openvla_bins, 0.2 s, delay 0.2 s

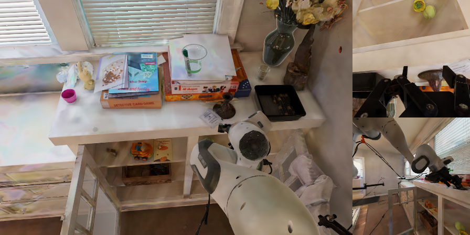R 228 39 872, 13 -8 99, -98 -13 12, 67. Camera 1135, 1 -60 -80

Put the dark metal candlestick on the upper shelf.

123 95 119 132 127 124 193
